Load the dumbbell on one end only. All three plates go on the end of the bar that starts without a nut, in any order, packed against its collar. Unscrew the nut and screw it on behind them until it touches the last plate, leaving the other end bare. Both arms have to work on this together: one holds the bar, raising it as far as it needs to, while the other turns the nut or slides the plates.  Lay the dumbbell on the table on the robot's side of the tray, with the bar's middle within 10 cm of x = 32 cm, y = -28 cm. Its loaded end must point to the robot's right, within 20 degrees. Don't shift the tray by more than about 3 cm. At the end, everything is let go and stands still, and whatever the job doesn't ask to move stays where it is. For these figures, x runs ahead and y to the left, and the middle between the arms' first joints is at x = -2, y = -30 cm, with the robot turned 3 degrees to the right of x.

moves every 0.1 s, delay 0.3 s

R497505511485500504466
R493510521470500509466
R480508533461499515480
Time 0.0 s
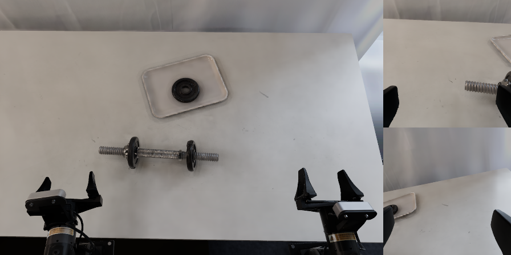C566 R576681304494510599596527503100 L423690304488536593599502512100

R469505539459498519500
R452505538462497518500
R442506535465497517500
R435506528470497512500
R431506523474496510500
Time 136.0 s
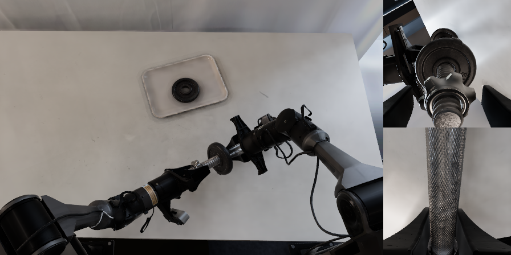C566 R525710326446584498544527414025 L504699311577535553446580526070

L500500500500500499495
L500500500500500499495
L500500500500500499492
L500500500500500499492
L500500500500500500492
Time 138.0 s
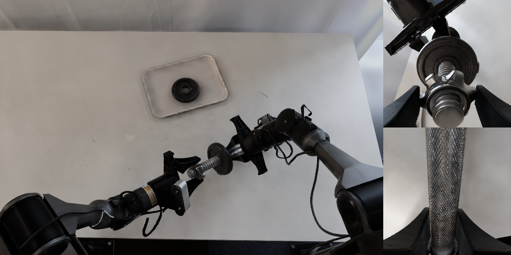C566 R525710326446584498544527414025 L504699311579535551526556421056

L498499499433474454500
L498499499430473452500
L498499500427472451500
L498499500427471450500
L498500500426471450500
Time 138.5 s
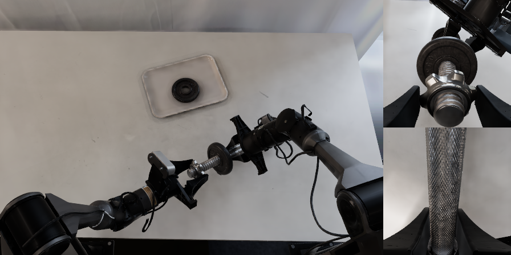C566 R525710326446584498544527414025 L503699311580532550559446440056

L498500500426471451500
L498500500450481467500
L498500500474490483500
L498500500492497496500
L498500500
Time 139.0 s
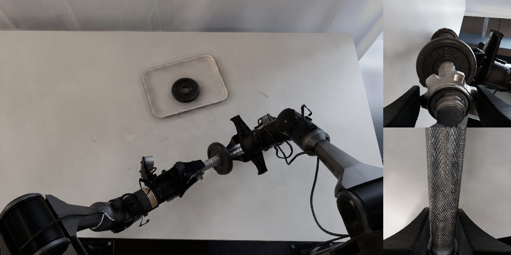C566 R525710326446584498544527414025 L503699311580530553508409540056

L498501501
L499501500
hold
L499501500500500501515
L499501501500500501515
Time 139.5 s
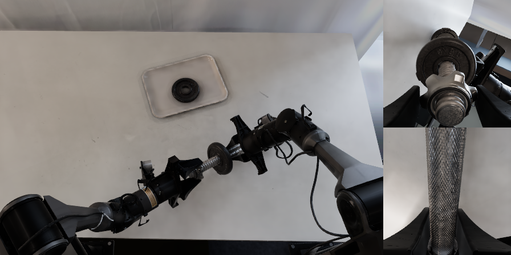C566 R525710326446584498544527414025 L503699311579530553503411546056

L500500500500500500509
hold
L501498500
hold
L501498500527510517500
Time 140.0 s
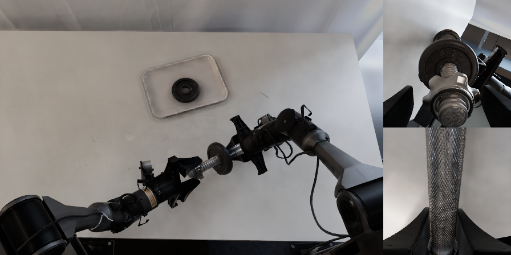C566 R525710326446584498544527414025 L503700311579531553504412547069

L501498500553520535500
L501499500573528549500
L500499500580530554500
L500501500581531555500
L500502500581531556500
L500503499581531556500
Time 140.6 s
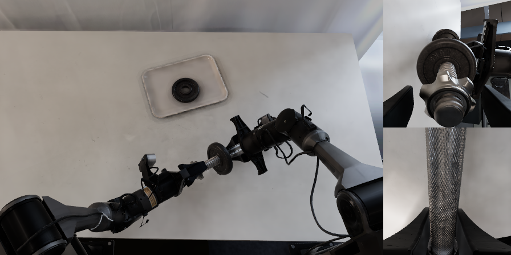C566 R525710326446584498544527414025 L503699311580531552547415478069

L500503498580531556500
L500503498580531556500
L500503499580531556500
L500503499580531556500
L500503499580531556500
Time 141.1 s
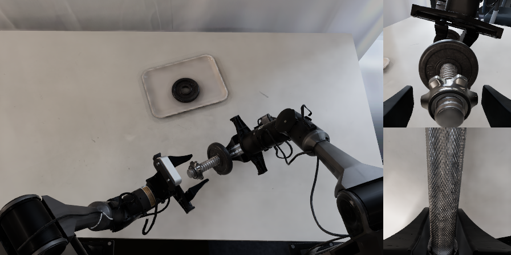C566 R525710326446584498544527414025 L503698311579533551542531415069

L500502499580531555500
L500501500580531555500
L501500500554521537500
L501500500528511520500
L501500500508503506500
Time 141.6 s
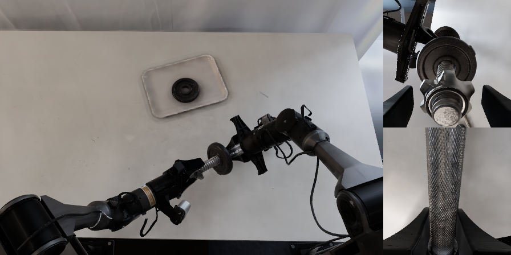C566 R525710326446584498544527414025 L503699311578534553460591500069

hold
hold
hold
L501500501500500500495
L501500501500500500495
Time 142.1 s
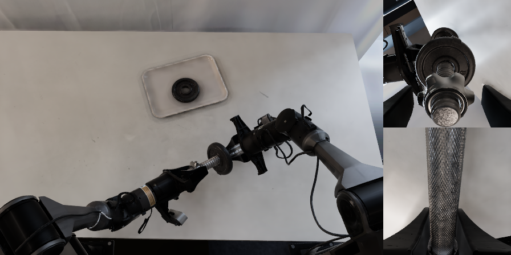C566 R525710326446584498544527414025 L503699310577535553446580526069

L500500500500500500492
L500501500499500500492
L500501500499500500492
L500501500499500500492
L500500500500500500492
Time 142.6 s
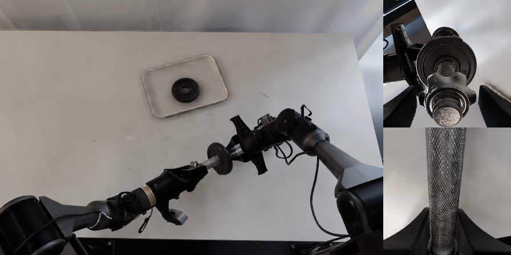C566 R525710326446584498544527414025 L503699311577534553446580526059

L499501500500500500492
L499501500500500500495
L499501500500500500495
L499500499480493487506
L498500498460485473500
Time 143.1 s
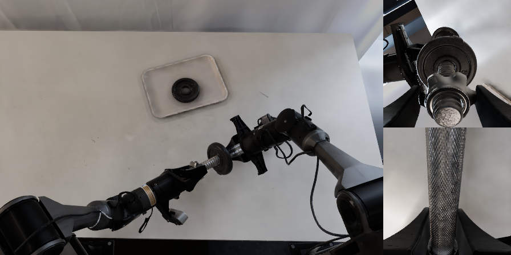C566 R525710326446584498544527414025 L503699311577534553446580526055

L499500498441478460500
L499500499432474454500
L499500498428472450500
L499500499427472449500
L499500499426472449500
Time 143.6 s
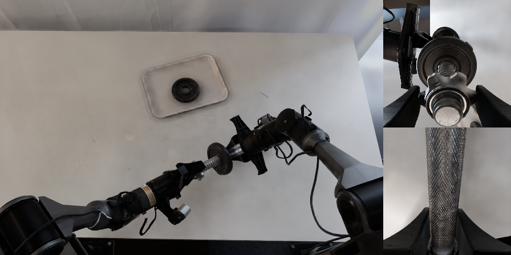C566 R525710326446584498544527414025 L503699311578536552471593479055

L499499500426471449500
L498499499430473452500
L497499499435474455500
L498499499434473454500
L498499499430472452500
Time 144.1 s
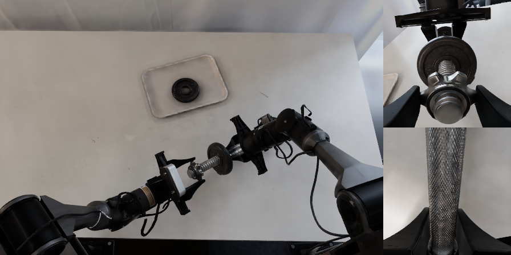C566 R525710326446584498544527414025 L503699311580535550549511414055

L498499500427471450500
L498499500427471449500
L498499500427471450500
L498499500426471450500
L498499500450480466500
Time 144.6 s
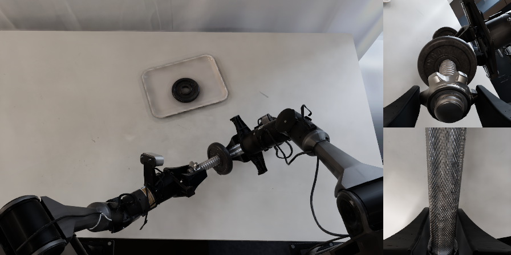C566 R525710326446584498544527414025 L503699310580532550547414479055

L498500500474489483500
L498500501493496495500
hold
hold
L499500500500499500515
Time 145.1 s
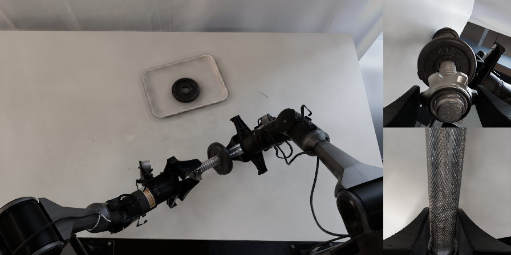C566 R525710326446584498544527414025 L502699310580531552504411546055

L499500500500499500515
L499500500500500500509
hold
hold
hold
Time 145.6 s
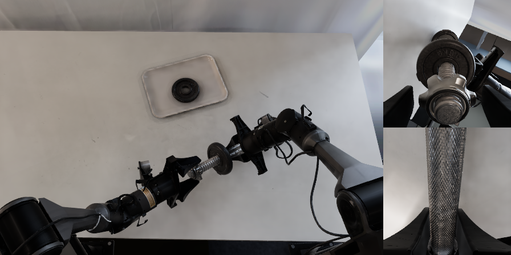C566 R525710326446584498544527414025 L502699311579531554503412547069

L500500499527511518500
L500500499553521536500
L501499500573528550500
L501499500580531554500
L501499501582531555500
L501499501582532555500
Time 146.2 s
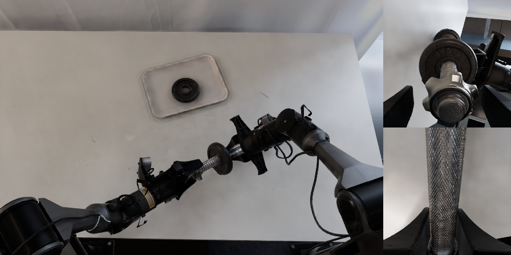C566 R525710326446584498544527414025 L502699310580532552535407503069

L501500500582532555500
L501501500581532555500
L501500500581531555500
L501501500581531555500
L501501501581531555500
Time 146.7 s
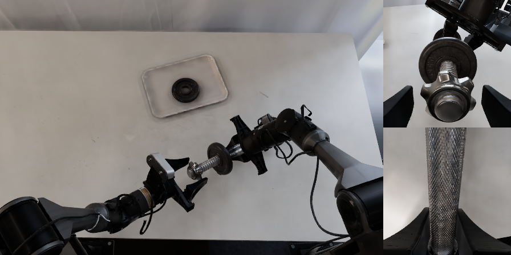C566 R525710326446584498544527414025 L502698310580534550552505415069

L500501501580531555500
L501501501580531555500
L501500501580531555500
L501499502555521537500
L502498502529511519500
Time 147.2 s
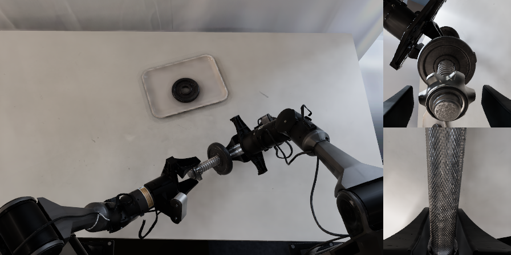C566 R525710326446584498544527414025 L502699310578535552474593475069

L502497503509503505500
L501497503
L501497503
L502497503
L502498503
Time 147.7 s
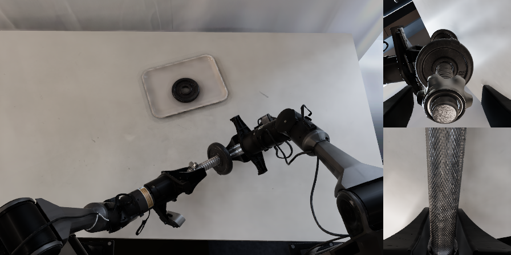C566 R525710326446584498544527414025 L502699309577535553446580526069

L501499502
hold
hold
hold
L500500500499500500495
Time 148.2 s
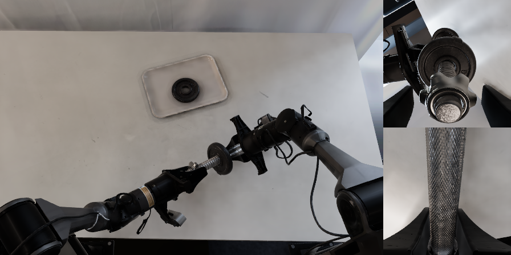C566 R525710326446584498544527414025 L502698310578534553446580527069

L500500500499500500495
L500500500500500500492
L500500499500500500492
L500500499500500500492
L500499500500500500492
L500500500500500500492
L500501500500500500492
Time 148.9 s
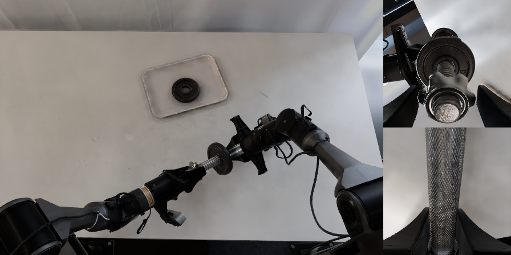C566 R525710326446584498544527414025 L502699310577535553446580526057

L500500500500500500495
L500500500500500500495
L499500500481492486506
L498500500461484473500
L498500500442477459500
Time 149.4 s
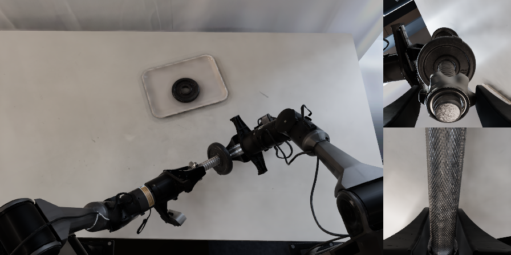C566 R525710326446584498544527414025 L502698310577535553446580526055

L498501500432474453500
L499501500428472450500
L499501500427472449500
L499501500426472449500
L499501500426471449500
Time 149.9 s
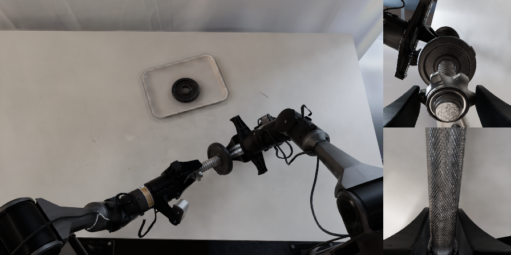C566 R525710326446584498544526414025 L502698310578535551493587451055

L498500500429473451500
L497500499434474454500
L497500499433474454500
L498500500430473452500
L498501500427472450500
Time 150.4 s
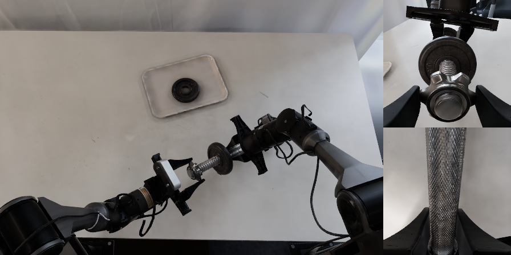C566 R525710326446584498544526414025 L502698310580533550555492417055

L498500500426471449500
L498500500426471450500
L498501500426471450500
L498501500450481466500
L499501500474489483500
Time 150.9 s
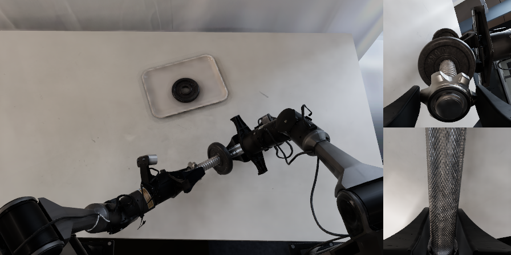C566 R525710326446584498544526414025 L501699310580531551536407499055

L499501500492496495500
hold
hold
hold
hold
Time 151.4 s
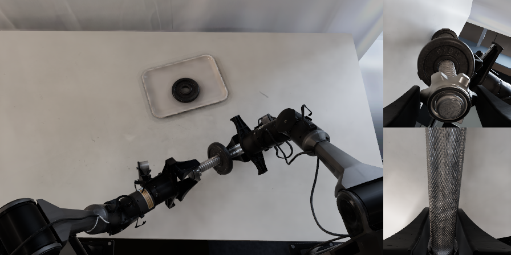C566 R525710326446584498544526414025 L501699310579530553505410544055

L499501500500500501515
L499501500500500501515
L499501500500500501509
hold
hold
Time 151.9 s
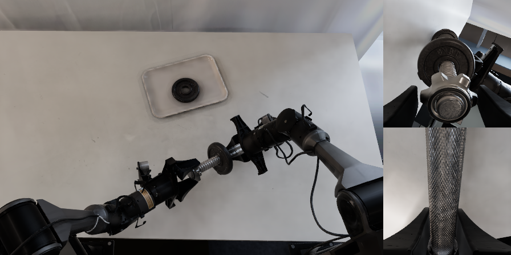C566 R525710326446584498544526414025 L501699310579531553505410544069

hold
L500500500527510518500
L500500500553520536500
L500500500572527549500
L500500500578530553500
L500500500580531554500
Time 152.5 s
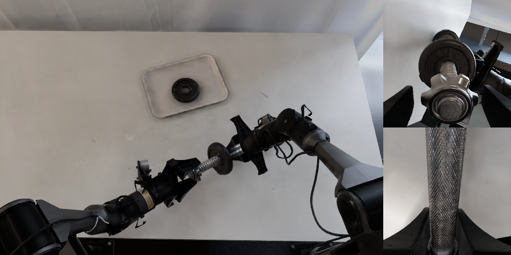C566 R525710326446584498544527414025 L501699310579531553522405522069

L501501499580531555500
L502501498581532556500
L501502498580531556500
L502502498580532555500
L502502498580532555500
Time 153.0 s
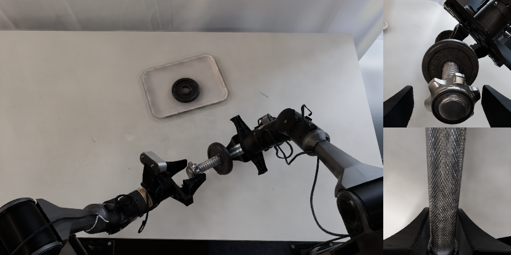C566 R525710326446584498544527414025 L501698311579533552560479423069

L502502498580532555500
L502501498579531555500
L501501499579530555500
L501501499579530555500
L502499500554521537500
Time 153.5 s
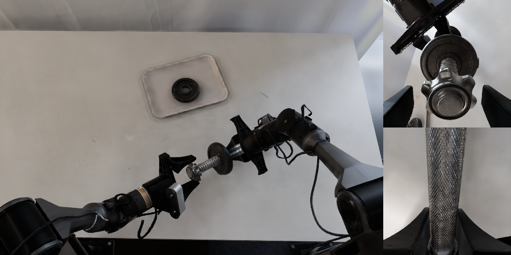C566 R525710326446584498544527414025 L501698310578534552501583444069

L502499500528511519500
L503498500508504505500
L503498500
L503497500
L503497500
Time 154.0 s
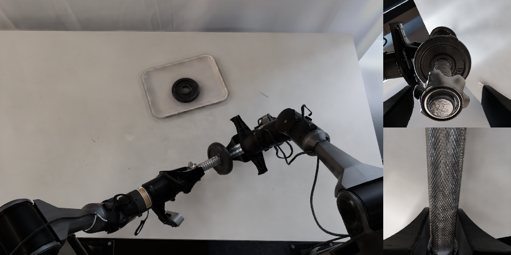C566 R525710326446584498544527414025 L501699310577535554446580526069

L503498500
L502499500
hold
hold
hold
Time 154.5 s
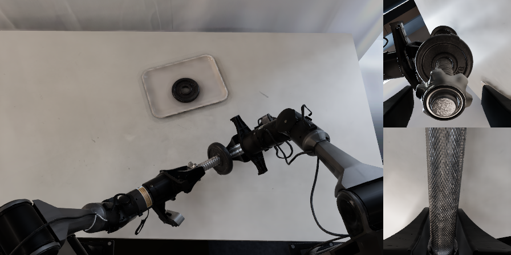C566 R525710326446584498544527414025 L501698310577534554446580526069

hold
hold
L500500500500499500495
L500501500500499500495
L500501500500500500492
L499500501501500500492
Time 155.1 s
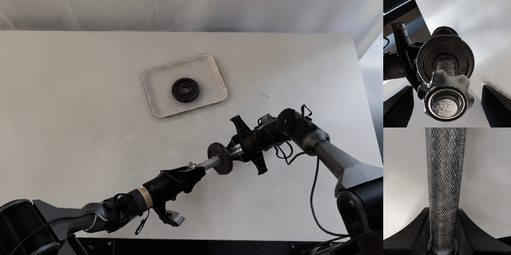C566 R525710326446584498544527414025 L501698310577534553447581526068

L499500501501500500492
L500500500501500500492
L500500500500500500492
L499501500500500501492
L499501501500499500495
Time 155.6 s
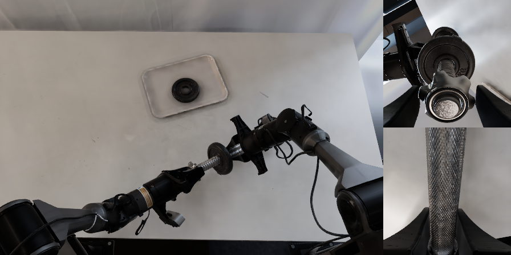C566 R525710326446584498544527414025 L502698310578534553447581526055

L499501500500500500495
L499500499480492487506
L499500498460484473500
L499500498441477460500
L499500499432474453500
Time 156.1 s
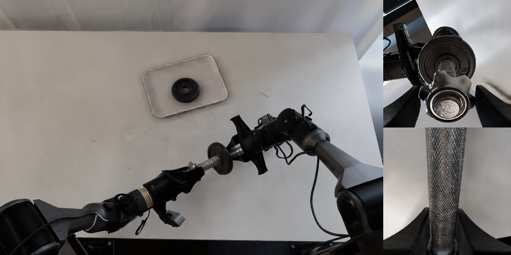C566 R525710326446584498544527414025 L502698310578534553448581525055

L499500499428473450500
L499500499427473449500
L499500499427472449500
L500500499427472449500
L499499498430474452500
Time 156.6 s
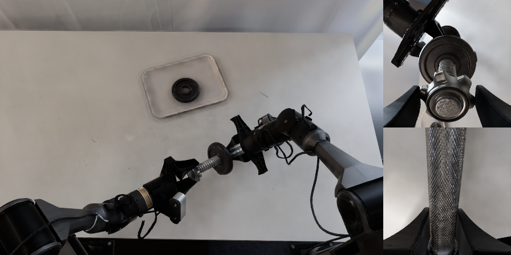C566 R525710326446584498544527414025 L501698310578535552510575435055

L498499498434475454500
L498499498433475453500
L498499498431474452500
L498499498428473450500
L499499498427472450500
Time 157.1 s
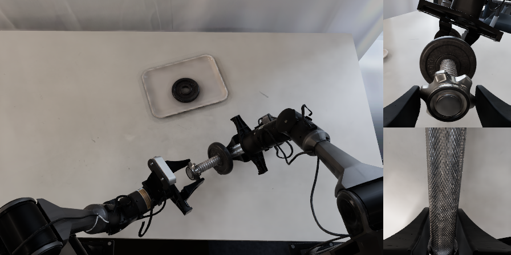C566 R526710326446584499544527414025 L501698310580533551560472425055

L499500498427472449500
L499500499427472450500
L499500499451481466500
L499500499474490482500
L499500499492497495500
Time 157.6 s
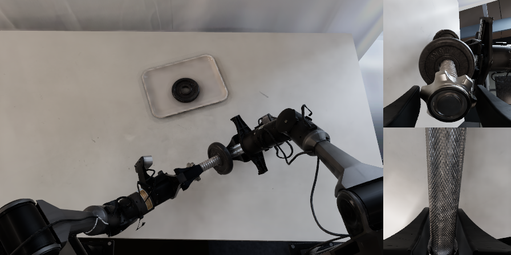C566 R526710326446584499544527414025 L501699309579530553524405518055

hold
hold
L499500499499500500515
L499500499499500500515
L500500499499500500510
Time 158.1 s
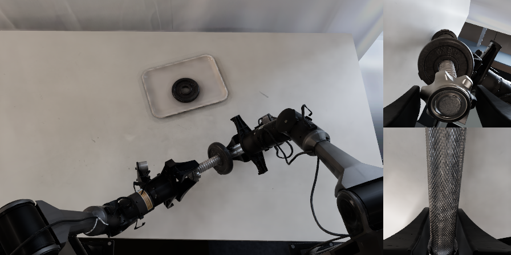C566 R526710326446584499544527414025 L501698309579530554507409540055

hold
hold
hold
L500499500526510518500
L500499500552520536500
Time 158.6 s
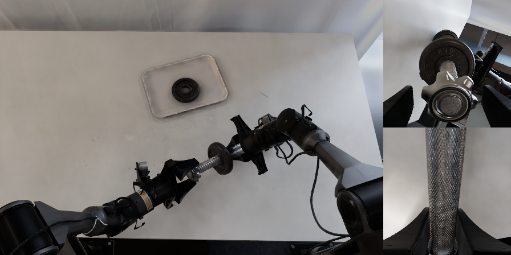C566 R526710326446584498544527414025 L500699309579531554507409541070

L500499500571527549500
L500500499578530554500
L501500499580531555500
L501500499581531555500
L501500499581531555500
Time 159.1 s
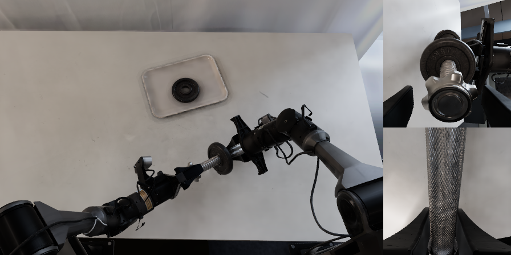C566 R526710326446584498544527414025 L500698309579532552550417475070

L501501499580531555500
L501501499580531556500
L501501499579531556500
L501501499579531556500
L501501499579531555500
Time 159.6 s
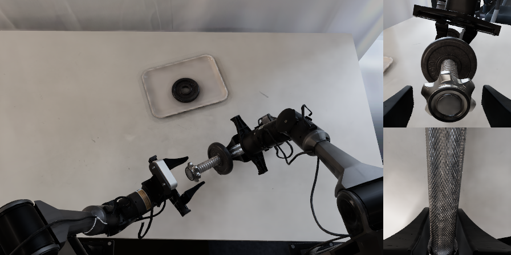C566 R526710326446584498544527414025 L500698310579533552542533415070

L501499500580531555500
L502498501580531554500
L502498501554521537500
L502498501529511519500
L501498502509503506500
